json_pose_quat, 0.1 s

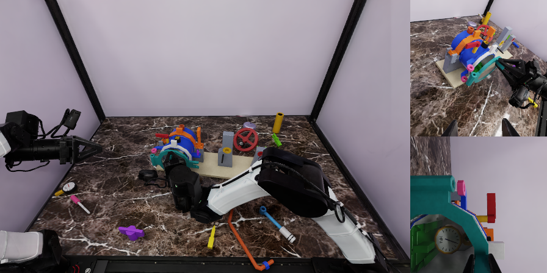R 302 111 147, 94 35 0, 0 -1 100, 13. L 264 323 220, 43 -82 -38, -72 -56 41, 44. Camera -173 -25 634, 76 3 -65, 2 -100 -2
{"right": {"position": [0.302, 0.111, 0.147], "rotation": [0.401, 0.407, 0.579, 0.582], "gripper": 0.013}, "left": {"position": [0.264, 0.323, 0.220], "rotation": [0.390, 0.788, -0.257, 0.400], "gripper": 0.044}}

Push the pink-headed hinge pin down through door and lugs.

{"right": {"position": [0.304, 0.111, 0.149], "rotation": [0.401, 0.406, 0.579, 0.583], "gripper": 0.000}, "left": {"rotation": [0.391, 0.788, -0.256, 0.400]}}
